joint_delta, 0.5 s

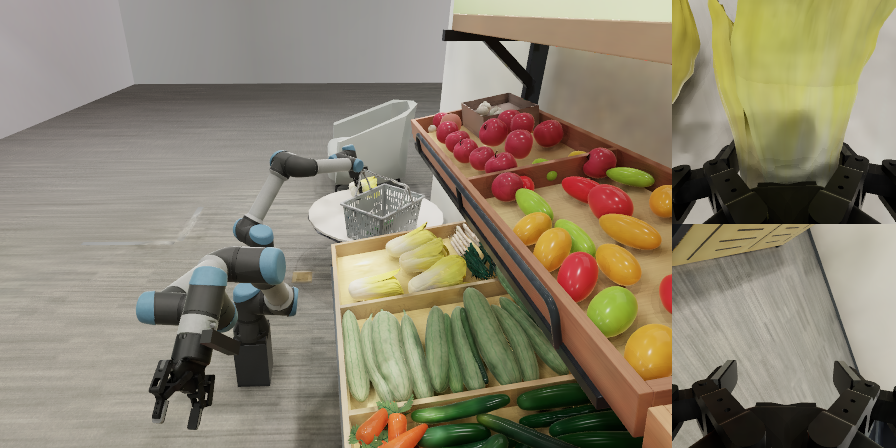R joints -276 -52 36 -131 -90 -68, 34 -1162 412, -10 -83 -55, -42 -47 78, 85. L joints -139 -50 60 -104 -108 34, 548 804 57, 26 -18 -95, 8 -97 21, 76. Camera 304 -1731 1091, 3 90 -44, 100 -4 0

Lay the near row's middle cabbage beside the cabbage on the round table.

L500505514481500500460
